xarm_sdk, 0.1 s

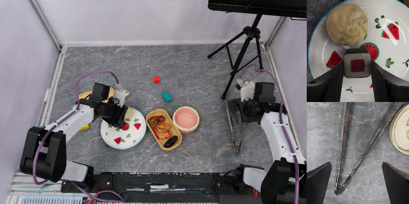R 254 -330 99, 50 5 -87, 22 -97 7, 84. L 264 192 47, 32 -41 -85, -63 -76 13, 41. Camera -169 7 969, 49 3 -87, 1 -100 -3
right.set_servo_cartesian([253.8, -330.3, 98.7, 175.6, -29.6, 14.9])
right.set_gripper_position(850)
left.set_servo_cartesian([264.3, 192.0, 47.3, 171.2, -30.3, -35.0])
left.set_gripper_position(414)

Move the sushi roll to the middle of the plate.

right.set_servo_cartesian([254.0, -330.3, 98.8, 175.5, -29.7, 14.9])
left.set_servo_cartesian([261.3, 194.0, 39.2, 171.3, -29.5, -35.5])
left.set_gripper_position(0)
